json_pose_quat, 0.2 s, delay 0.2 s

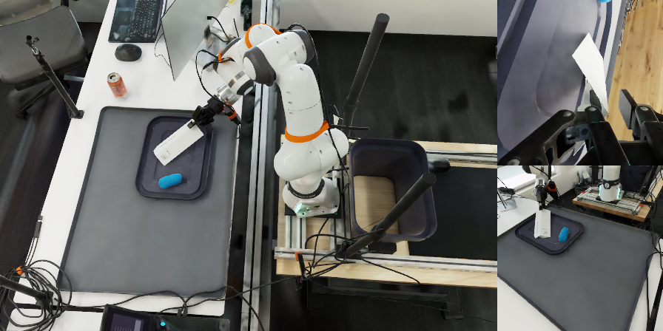R 251 456 93, -60 71 -36, -23 27 93, 25. Camera -618 160 1478, 45 3 -89, 7 -100 0
{"arm": {"position": [0.251, 0.456, 0.093], "rotation": [0.193, 0.283, -0.775, -0.532], "gripper": 0.025}}

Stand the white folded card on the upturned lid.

{"arm": {"position": [0.251, 0.451, 0.050], "rotation": [0.162, 0.304, -0.829, -0.440], "gripper": 0.032}}
